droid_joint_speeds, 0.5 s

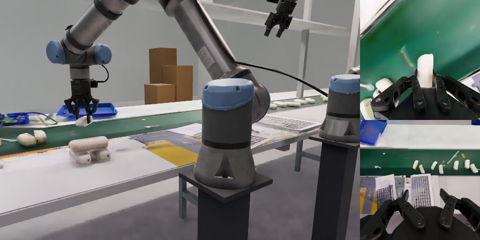R joints -71 -55 -113 -77 82 15, 376 -359 415, 45 0 -89, 2 -100 1, 87. L joints -67 -126 -85 -59 90 58, 679 456 54, 0 0 -100, -58 -82 0, 39. Camera -425 738 275, 80 -56 -20, -58 -82 0

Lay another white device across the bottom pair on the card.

[0.00, 0.00, 0.00, 0.00, 0.00, 0.00, 0.00, 0.00, 0.01, 0.00, -0.01, 0.00, -0.02, 1.00]
